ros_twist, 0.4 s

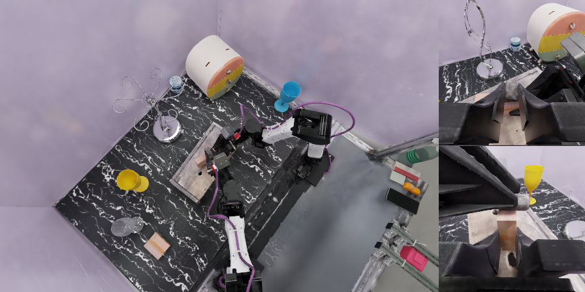R 360 4 168, 32 94 9, 95 -32 0, 21. L 363 9 238, 91 -41 1, -41 -91 1, 22. Camera 207 161 1056, 16 -23 -96, -79 -62 1

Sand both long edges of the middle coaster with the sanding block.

right_twist: {linear: {x: 0.000, y: 0.001, z: -0.001}, angular: {x: 0.00, y: 0.00, z: 0.00}}
right_gripper: {position: 0.000}
left_twist: {linear: {x: 0.015, y: 0.081, z: 0.006}, angular: {x: 0.00, y: -0.04, z: 0.50}}
left_gripper: {position: 0.000}
